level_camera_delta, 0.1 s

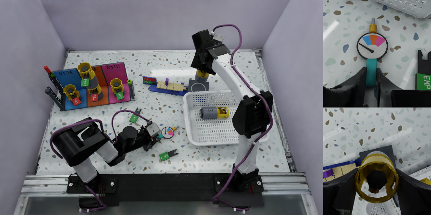R 197 777 641, 24 76 61, 91 4 -41, 56. L -17 942 371, 80 36 49, 52 0 -85, 18. Camera 967, 0 87 49, 100 0 0

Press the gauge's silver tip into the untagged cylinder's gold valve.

R490470481497503498486 L497492495499500501482
